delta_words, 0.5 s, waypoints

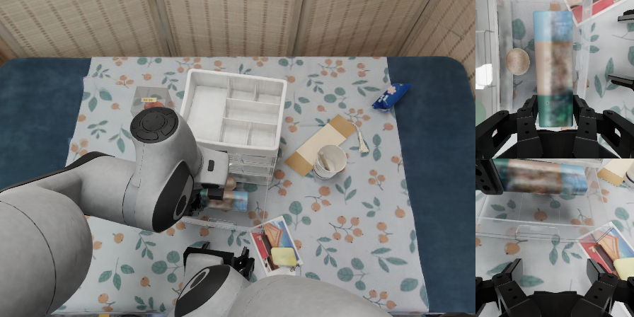R -37 814 117, 19 76 62, 98 -13 -15, 80. L -98 760 227, 8 100 -3, -11 -2 -99, 42. Camera 858, -1 92 39, 100 1 0

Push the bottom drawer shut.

R right 0 tipaway 0 close 1 L left 5 up 154 near 4 ccw 32 close 40
